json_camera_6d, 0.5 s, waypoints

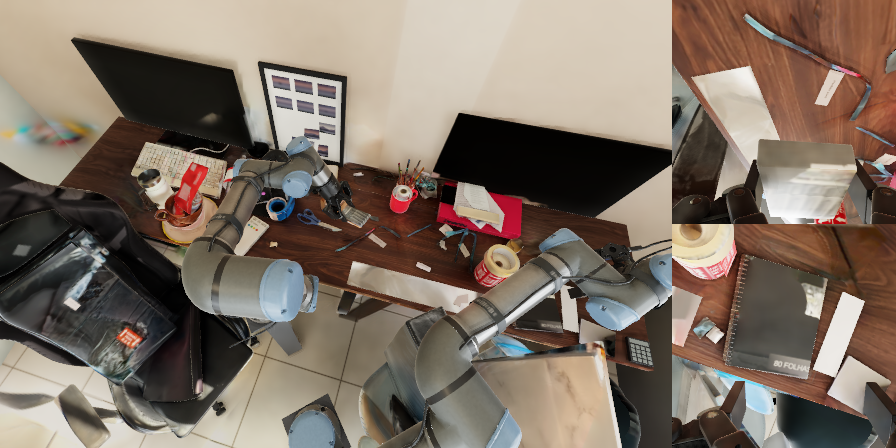R 713 195 931, 14 33 93, 98 -17 -9, 80. L 43 -38 1152, 51 63 59, 45 -77 44, 57. Camera 1194, 0 -50 -86
{"right": {"position": [0.713, 0.195, 0.931], "rotation": [-0.125, -0.931, 0.344, 0.982, -0.166, -0.093], "gripper": 0.080}, "left": {"position": [0.043, -0.038, 1.152], "rotation": [-0.734, -0.042, 0.678, 0.452, -0.775, 0.442], "gripper": 0.057}}

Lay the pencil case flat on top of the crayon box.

{"right": {"position": [0.713, 0.195, 0.931], "rotation": [-0.126, -0.930, 0.344, 0.982, -0.167, -0.092], "gripper": 0.080}, "left": {"position": [-0.129, -0.062, 1.216], "rotation": [-0.850, 0.292, 0.439, -0.043, -0.868, 0.495], "gripper": 0.017}}
